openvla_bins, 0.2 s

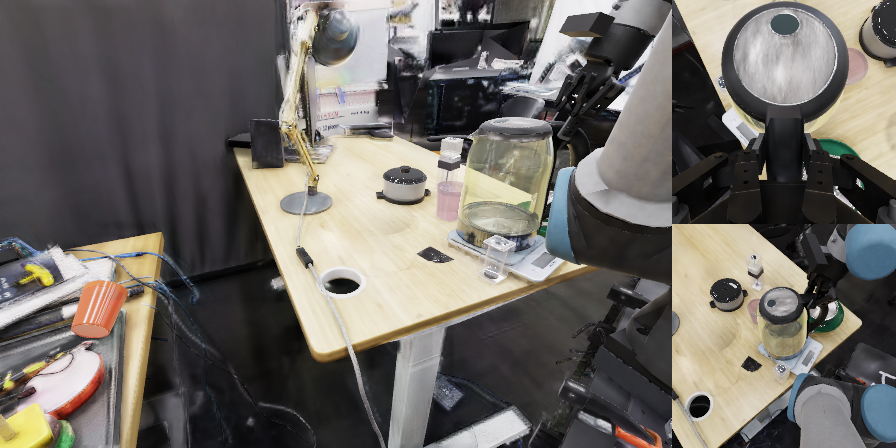R 411 -177 589, -31 81 49, 10 -49 87, 32. Camera 394, -2 -88 -48

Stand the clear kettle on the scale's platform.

131 130 129 128 128 128 1
